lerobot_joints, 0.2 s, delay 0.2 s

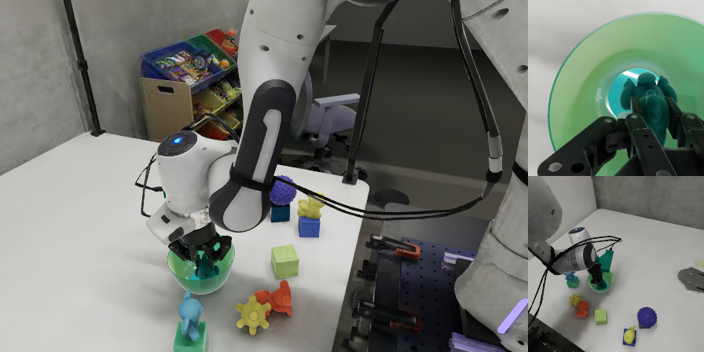R joints 0 45 0 -116 -31 160 -78, 569 0 55, 3 -18 -98, -95 -31 3, 27. Camera 242 520 657, 29 -80 -52, -94 -34 0
{"j1.pos": 0.0, "j2.pos": 44.9, "j3.pos": 0.4, "j4.pos": -116.3, "j5.pos": -30.7, "j6.pos": 159.6, "j7.pos": -78.5, "grip.pos": 30}

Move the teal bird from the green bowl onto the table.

{"j1.pos": -4.0, "j2.pos": 31.9, "j3.pos": 5.1, "j4.pos": -122.2, "j5.pos": -27.9, "j6.pos": 151.9, "j7.pos": -82.2, "grip.pos": 1}
